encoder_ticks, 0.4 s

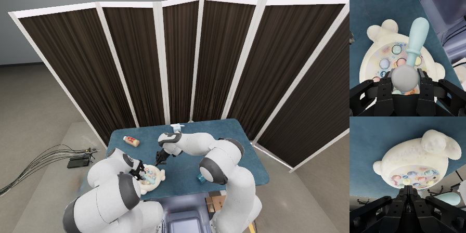R joints 31 19 8 -124 63 132 7, 366 205 127, -34 62 -71, -88 -47 1, 1. L joints 6 -16 18 -164 -22 131 103, 283 301 114, -9 -44 -90, -96 28 -4, 35. Camera -122 47 1149, 70 0 -72, -2 -100 -2
2405,2268,2138,635,2760,3548,2126,1,2121,1869,2257,180,1793,3542,3215,35

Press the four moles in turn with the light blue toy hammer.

2412,2296,2146,648,2778,3568,2112,0,2123,1869,2260,179,1795,3542,3217,15
